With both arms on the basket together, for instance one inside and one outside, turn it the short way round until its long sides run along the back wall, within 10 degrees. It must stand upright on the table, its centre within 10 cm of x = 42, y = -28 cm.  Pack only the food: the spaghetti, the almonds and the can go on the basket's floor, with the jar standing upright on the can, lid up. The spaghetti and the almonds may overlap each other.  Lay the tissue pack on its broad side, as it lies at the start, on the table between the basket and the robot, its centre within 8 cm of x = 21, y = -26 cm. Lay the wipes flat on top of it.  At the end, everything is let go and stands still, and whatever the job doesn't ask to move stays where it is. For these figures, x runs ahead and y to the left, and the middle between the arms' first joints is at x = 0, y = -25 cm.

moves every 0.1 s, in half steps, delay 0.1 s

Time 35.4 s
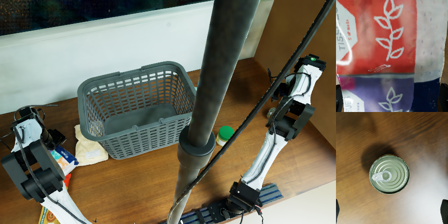C553 R630690406509598517598494481104 L370712355484598509555501584092

L500498500500500500492
L498498499500500500492
L498498499500500500492
L498498499500500500492
L498498501500500500492
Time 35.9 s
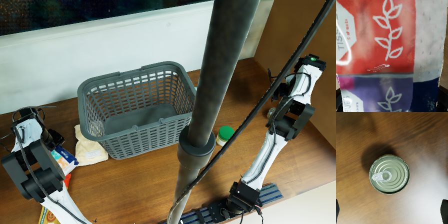C553 R630690406509598517598494481104 L370712355484598509555501584077

L498498501500500500492
L498498501502500501492
L497498503502500501492
L499498502500500500492
L499498502500500500492
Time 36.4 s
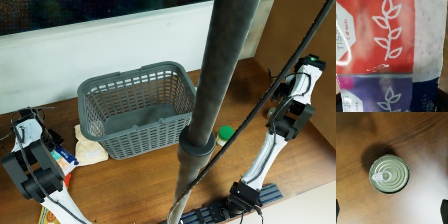C553 R630690406509598517598494481104 L370712355484598509555501584068

L497498503502500501492
L497498503502500501495
L499498502500500500506
hold
hold
